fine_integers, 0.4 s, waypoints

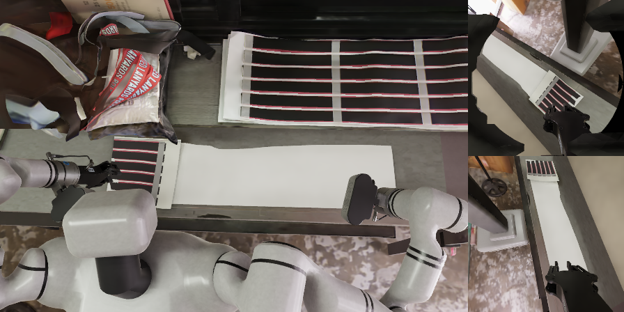R 191 -432 150, 24 21 -95, 95 -23 19, 28. L 243 172 144, 21 -33 -92, -50 78 -39, 28. Camera 4 -201 1147, 28 6 -96, 1 -100 -6
19134,-43181,15032,-23981,-19444,-5139,2834,24327,17164,14445,-8346,28557,-5746,2829

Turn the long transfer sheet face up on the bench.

18423,-43149,7359,-23598,-21783,-2980,2800,24891,8126,8328,-2048,28852,-2270,2784
